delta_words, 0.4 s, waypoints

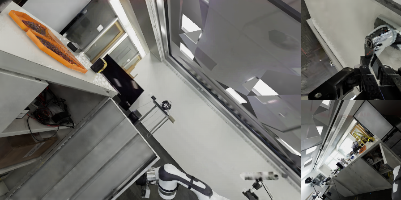R 231 489 751, -68 70 -22, -33 -55 -77, 16. Camera 159, 6 6 100, 69 -72 0

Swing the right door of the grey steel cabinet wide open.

R right 6 up 1 away 31 tipnear 1 ccw 4 tipleft 3 close 15
